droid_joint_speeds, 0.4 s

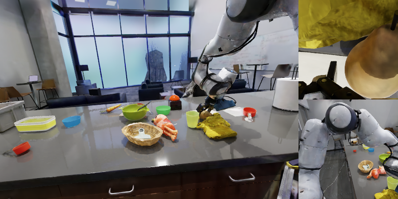R joints -19 23 -17 -124 75 166 -85, 499 -398 33, 47 -16 -87, 33 94 0, 84. Camera 107 413 387, 74 -62 -26, -66 -75 -7

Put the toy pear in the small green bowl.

[-0.04, 0.00, 0.04, 0.00, -0.01, 0.01, 0.00, 0.00]
